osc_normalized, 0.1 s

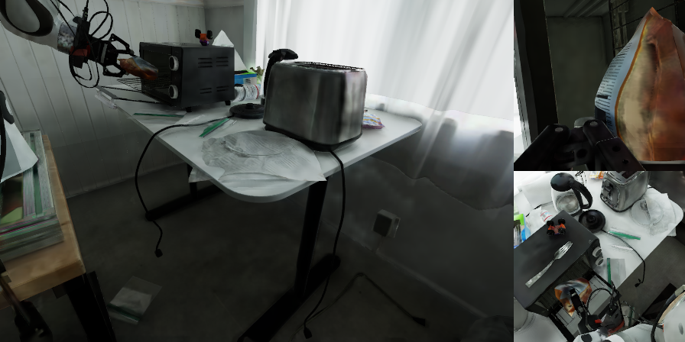R 391 353 136, 89 -22 -39, -38 9 -92, 51. Camera 119 -658 250, 56 67 -48, 78 -63 3

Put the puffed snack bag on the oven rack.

[0.035, -0.002, -0.009, 0.008, 0.025, 0.002, -0.15]
